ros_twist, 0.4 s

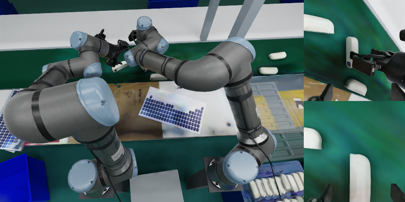R 698 69 58, 13 9 -99, 57 -82 0, 88. L 608 154 188, 37 -52 -77, 44 -62 64, 87. Camera -82 36 949, 47 -1 -88, -5 -100 -1

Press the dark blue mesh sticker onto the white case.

finished: true
